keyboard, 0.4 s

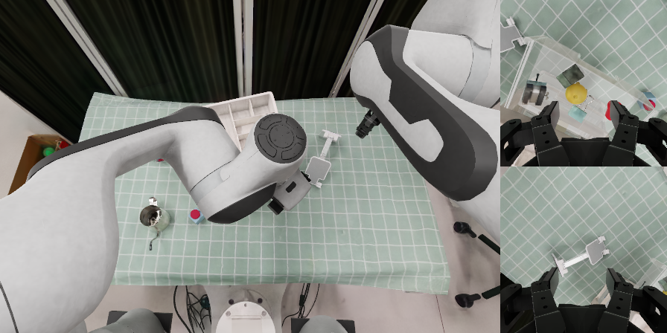R 278 528 321, 0 100 0, -69 0 -73, 55. L 24 620 211, -5 99 16, -70 7 -71, 58. Camera 848, 1 93 38, 100 -1 0

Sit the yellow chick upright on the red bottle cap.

L> a3 f9 w17 k3 q4 l2
